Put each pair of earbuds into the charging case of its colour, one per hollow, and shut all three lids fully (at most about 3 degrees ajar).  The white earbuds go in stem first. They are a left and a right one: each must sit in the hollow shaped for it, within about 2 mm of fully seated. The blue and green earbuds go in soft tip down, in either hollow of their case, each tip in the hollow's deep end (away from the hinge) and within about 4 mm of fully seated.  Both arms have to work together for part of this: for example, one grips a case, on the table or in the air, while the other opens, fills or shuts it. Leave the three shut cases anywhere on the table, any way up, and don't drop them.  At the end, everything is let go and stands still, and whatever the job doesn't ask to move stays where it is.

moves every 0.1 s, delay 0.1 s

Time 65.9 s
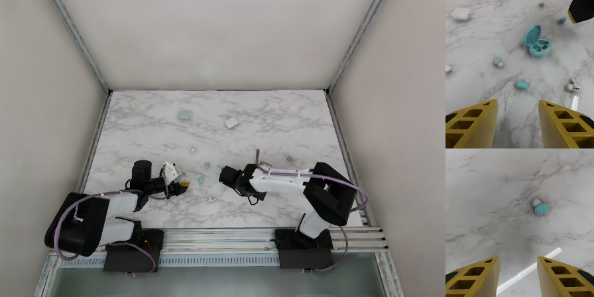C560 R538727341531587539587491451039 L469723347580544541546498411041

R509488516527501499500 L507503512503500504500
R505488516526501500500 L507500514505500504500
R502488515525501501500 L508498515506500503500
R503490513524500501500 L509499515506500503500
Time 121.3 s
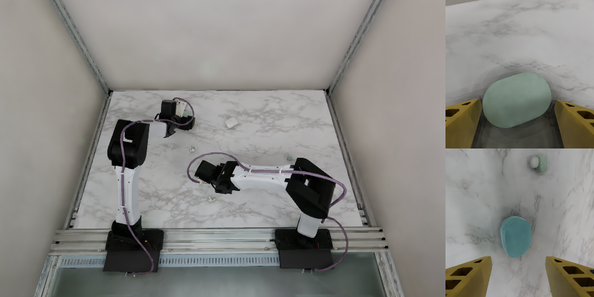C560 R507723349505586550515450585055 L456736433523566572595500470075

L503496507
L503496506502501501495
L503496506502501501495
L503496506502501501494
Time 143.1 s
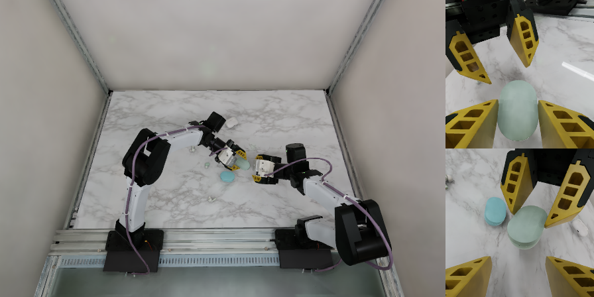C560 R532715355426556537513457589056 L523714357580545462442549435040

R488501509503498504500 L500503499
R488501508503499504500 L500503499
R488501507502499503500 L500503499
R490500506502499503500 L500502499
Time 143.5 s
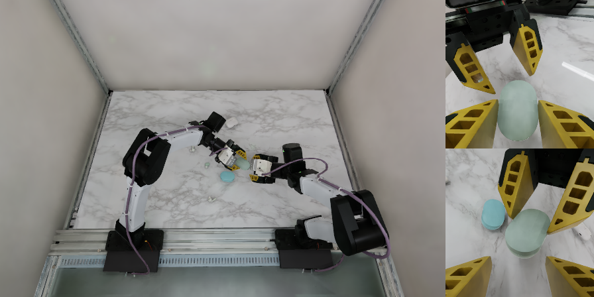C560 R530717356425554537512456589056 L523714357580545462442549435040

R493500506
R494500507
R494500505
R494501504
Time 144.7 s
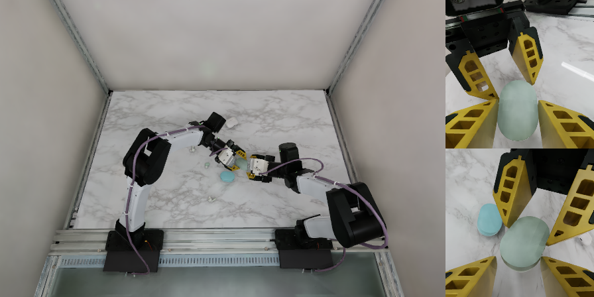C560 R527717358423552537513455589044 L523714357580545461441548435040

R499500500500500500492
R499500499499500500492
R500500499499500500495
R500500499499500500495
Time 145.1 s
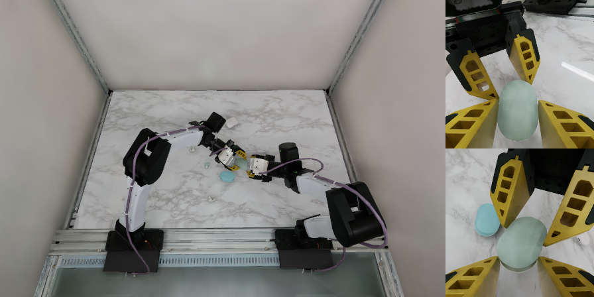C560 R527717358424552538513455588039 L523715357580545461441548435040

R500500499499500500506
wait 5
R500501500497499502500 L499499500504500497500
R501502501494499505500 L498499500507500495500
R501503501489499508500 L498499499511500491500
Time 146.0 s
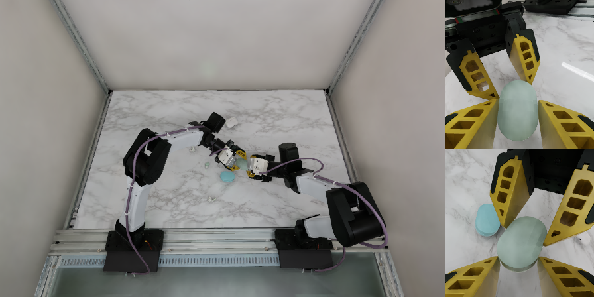C560 R527718358424553537513456589039 L523715357581545461442549435040

R500500501487497512500 L498494499516500489500
R499495503487497514500 L498490501519500488500
R498491505488497515500 L498485503522499487500
R499491506488498515500 L498485504523499486500
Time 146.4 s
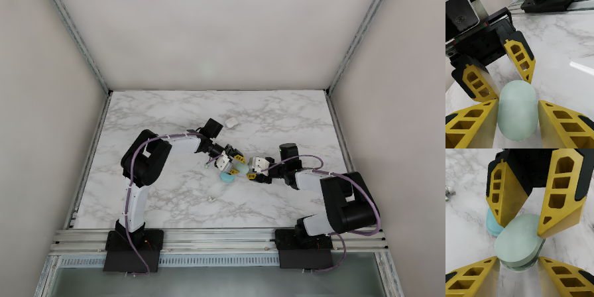C560 R527722356419551528516473595039 L522718355584539463446559440040

R499491507488498516500 L497485504523499486500
R498490508489498516500 L498485505523499486500
R498489509490498517500 L497484505524499485500
R498487509491497517500 L497484505524499485500
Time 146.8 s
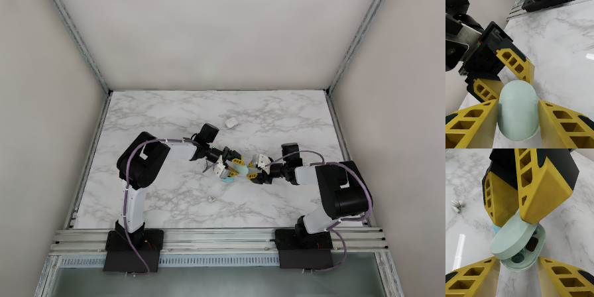C560 R527724355413545519518493598039 L522718354589534468454574450040

R498486509491497517500 L497483506524499484500
R498485510492497517500 L497482506524499484500
R498485509492497517500 L497483505524499484500
R498485509496498514500 L498483506519498488514
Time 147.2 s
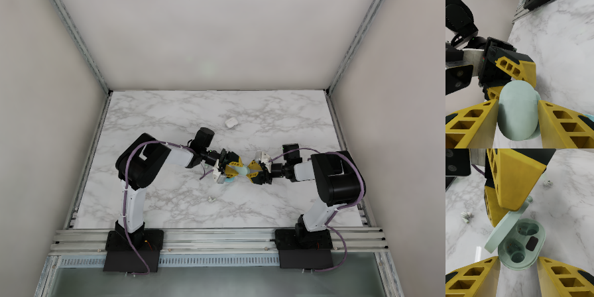C560 R527725355408537513518511598039 L521718353592527473464586464040

R499485509501498510500 L499484506514498492512
R499486508504498507500 L500485507510498494507
R500489507504498506500 L499488506508498496500
R501491506503499505500 L498490505506498497500
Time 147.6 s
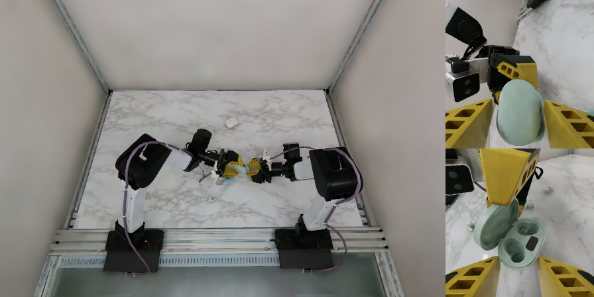C560 R526723356405531511517516597039 L521716353594523475471591472052

R502492506503499504500 L498491505505498498500
R501494505503499503500 L498492505505498498500
R501496503502499502500 L499491505504498498500
L493491505503498499500
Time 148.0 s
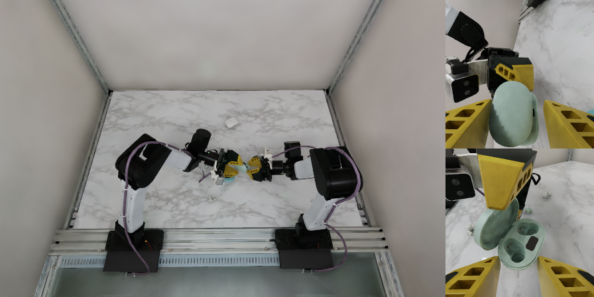C560 R526721358404527511516515598038 L521716354595522476472593474052

L488492505
L490494505
L489497502
L490500498497502502500
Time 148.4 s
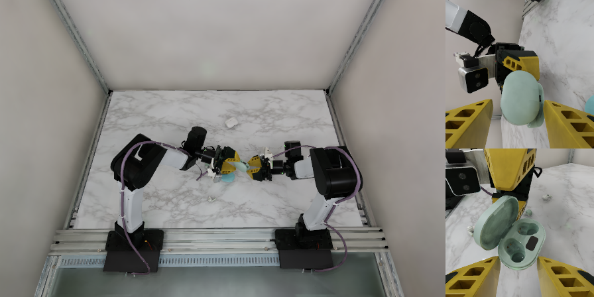C560 R526721358404526511515515598038 L518713357596520479475594478052

L489501496497502502500
L489500496496502502500
L490500496496502502500
L490501496495502502500
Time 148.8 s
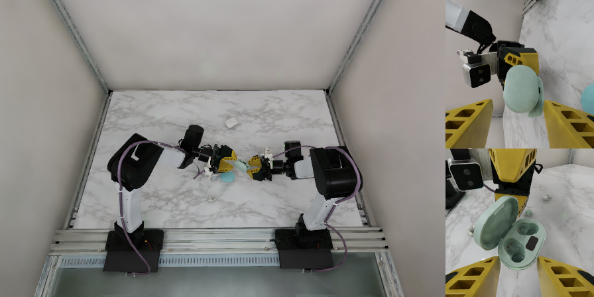C560 R526721358404526511515514598038 L515712358596521480475595480052

L490501496495502502500
L492502495495502502500
L495502494496502502500
L498501494496502502500
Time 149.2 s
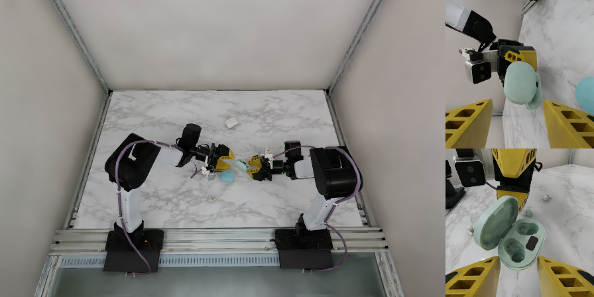C560 R526721358404526511515513598038 L513712358596521479475595479052

L499501494496501501500
L499501494495501501500
L499501495496501501500
L500500496496501501500
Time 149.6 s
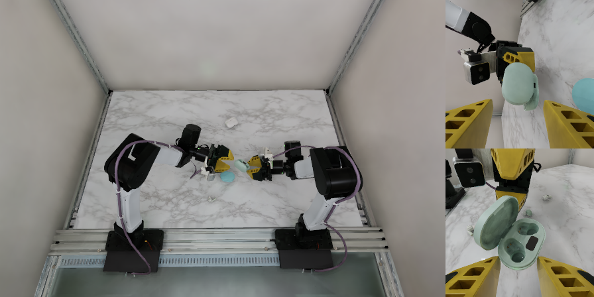C560 R526721358404526511515513598038 L512712358595521479474594479052

L500500497496501501500
L500500498497501501500
hold
hold
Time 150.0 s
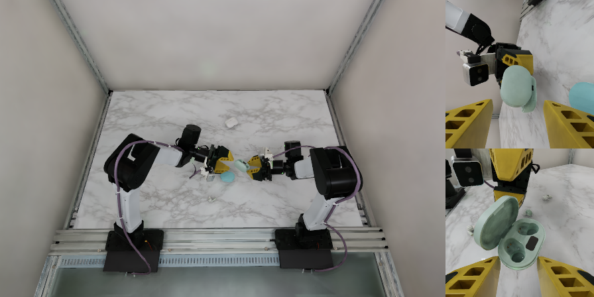C560 R526721358404526511515514598038 L512713357595522477473593476052

L501498501
L502497502
L502497502
L502497502
L501498501
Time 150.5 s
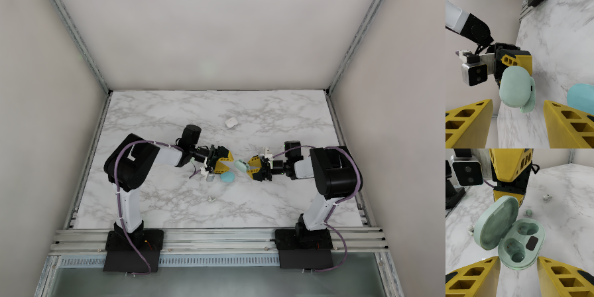C560 R526721358404526511515514598038 L512713356595522477473593476052

hold
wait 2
R512503493501504497500
R525507485501508495500
R529508481501509494500
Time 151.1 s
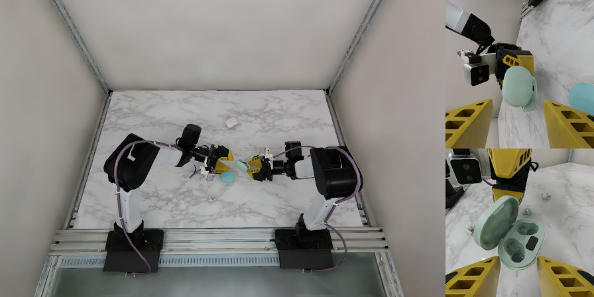C560 R528722358405527513517514597038 L512712357595522477473593476052

R531508475502510492500
R532508473504510490500
R533511471504511489500
R534513469503511488500
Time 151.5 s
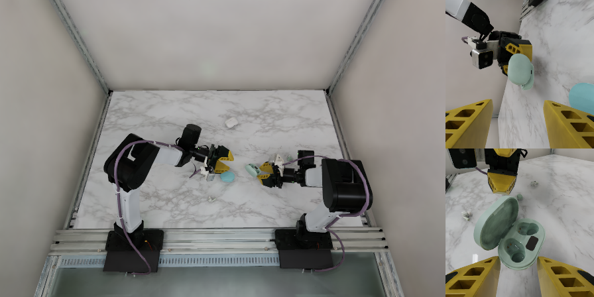C560 R539723353410534527532510594038 L512712357595522477473593476052

R534516468502510488500
R533517467501510488500
R528519467500507490500
R520519467499504492500
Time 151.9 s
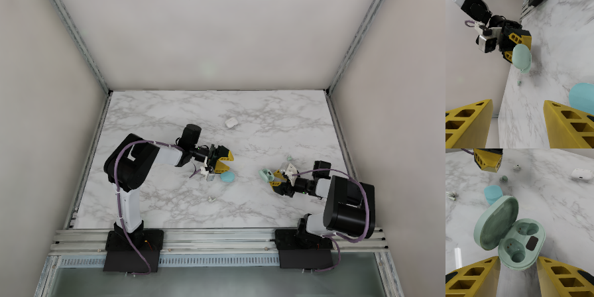C560 R552726347421543542547500588038 L512712357595522477473593476052

R514517470498501495500
R508515473498500496500
R504513475498499498500
R501510478
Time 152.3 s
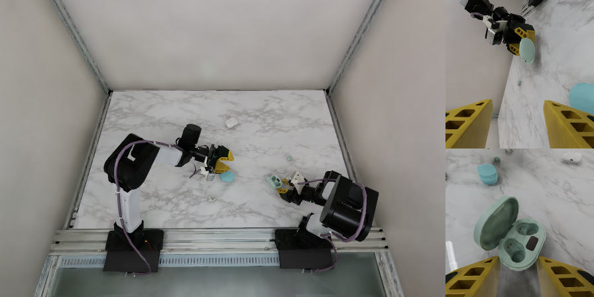C560 R560731343427549548553496585038 L512712357595522477473593476052

R497507481
R494506485498498501500
R493506489
R494506491
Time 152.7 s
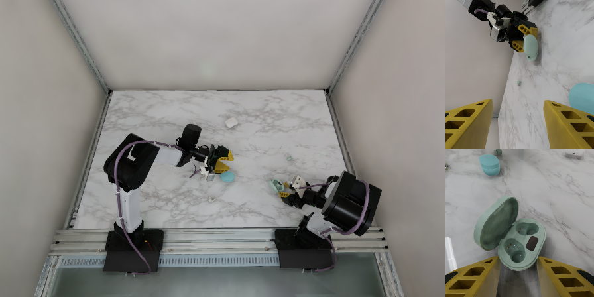C560 R561733340428550547552495585038 L512712357595522477473593476052

R493507491
R494508492500499501500
R494507493
R495507493
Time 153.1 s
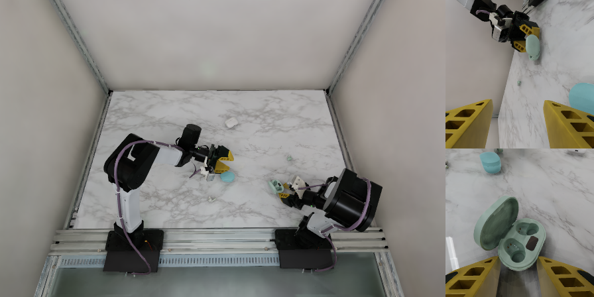C560 R561734339427551547552496585038 L512712357595522477473593476052

R495505494
R495505493
R494504493
R494503492
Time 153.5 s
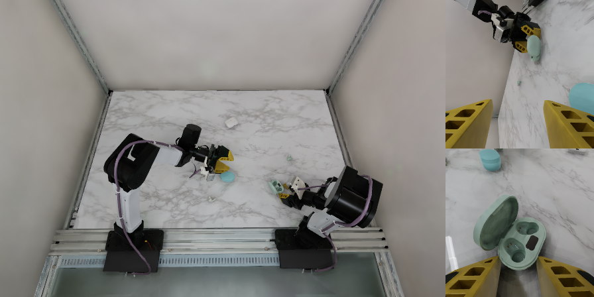C560 R561735340427550547552495585038 L512712357595522477473593476052

R494503492
R494503492
R494503492
R495503492
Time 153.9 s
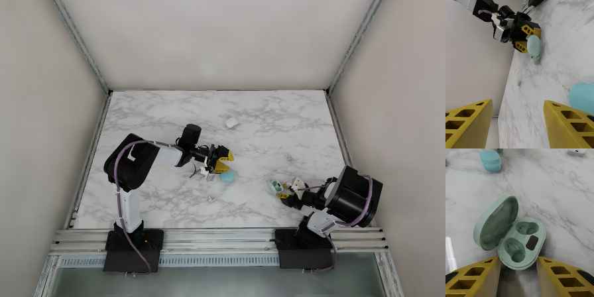C560 R561735340427549547552495585038 L512712357595522477473593476052

R497503493
R498503495
R499502497
R500502497
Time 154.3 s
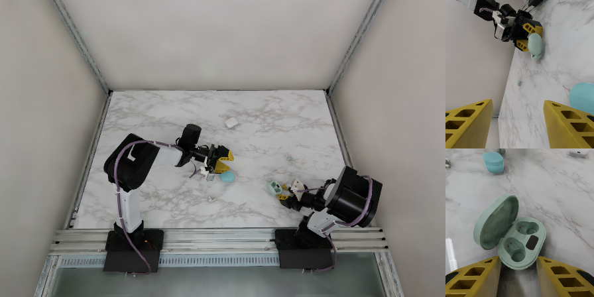C560 R560735338426549547552495585038 L512712357595522477473593476052

R500502498
R500502498
R500502498
R501502498
R501502499
R500502498
R500502499
R500501499499500500506
R500501499499500500514
R500500499499500500514
R500500499499500500509
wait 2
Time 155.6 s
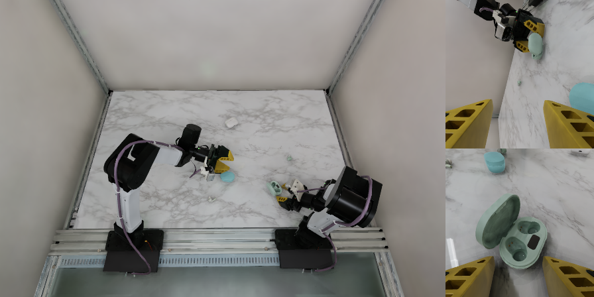C560 R559736338426549547552496586050 L512712357595522477473593476052

hold
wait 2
R504496498
R507491496499500500500
R512479493
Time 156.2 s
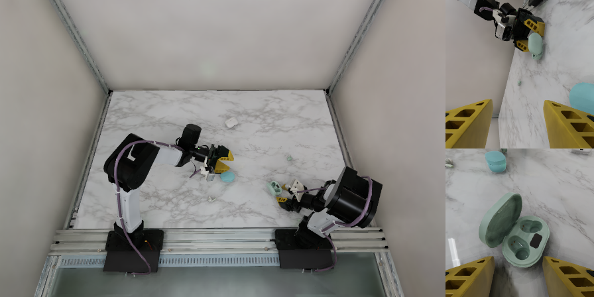C560 R560736337427550546552498585050 L512712357595522477473593476052

R516468493
R516466510504502502495
R513469524504505505495
R510474533504507506492
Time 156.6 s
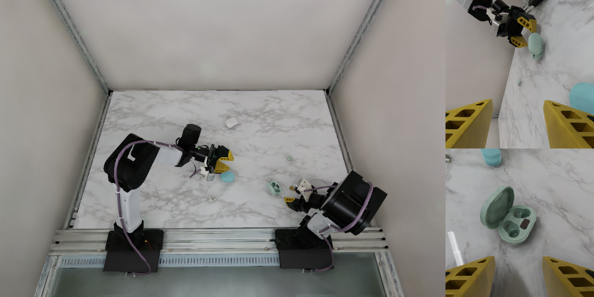C560 R567732336431556546554497584047 L512712357595522477473593476052

R514476543504512507495
R519477552505516506500
R523476558507518505500
R524476563509519505500
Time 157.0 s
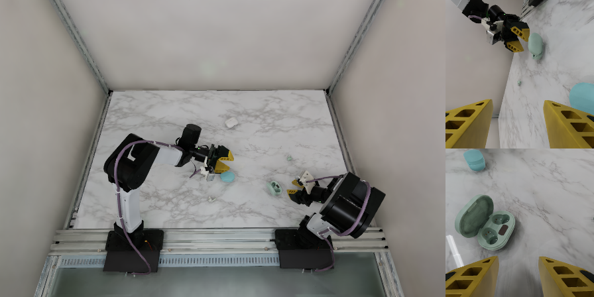C560 R570730343434557549560501580042 L512712357595522477473593476052

R523476564510518505500
R521477561511517504500
R518477553511513504500
R513481547510511505500
